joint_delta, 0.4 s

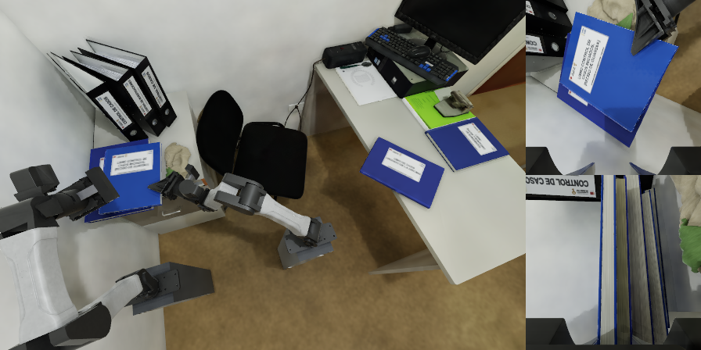R joints 55 146 83 61 6 89, 353 243 62, 66 75 -2, 0 -3 -100, 30. L joints 5 69 85 -74 3 80, 265 363 268, 53 -1 -85, -82 -25 -51, 36. Camera -92 -87 906, 41 -12 -91, -29 -96 0

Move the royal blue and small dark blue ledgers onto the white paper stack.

R493469480532499489470 L500500500500500500499
